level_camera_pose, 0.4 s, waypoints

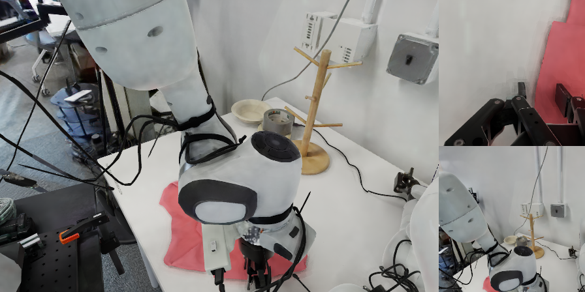R 65 584 318, -3 100 0, -11 0 99, 38. Camera 602, 0 61 79, 100 0 0
R516646329497600500489500599038

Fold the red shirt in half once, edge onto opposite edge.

R516646329497600500489500599000
